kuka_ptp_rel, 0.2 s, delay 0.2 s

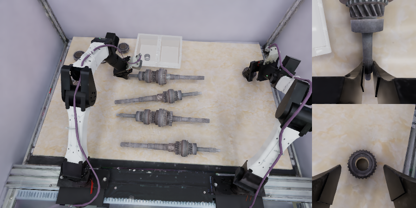R joints -25 126 83 7 -35 -24, 544 -457 49, 84 25 -48, 29 -96 1, 90. L joints -7 142 123 -62 32 85, 504 188 23, 6 -54 -84, -99 5 -9, 17. Camera -81 16 840, 46 2 -89, 4 -100 0

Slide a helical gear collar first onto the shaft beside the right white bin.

R: PTP_REL {A1 0.14, A2 0.70, A3 0.19, A4 0.64, A5 0.13, A6 0.11}
L: GRIP(0.0)
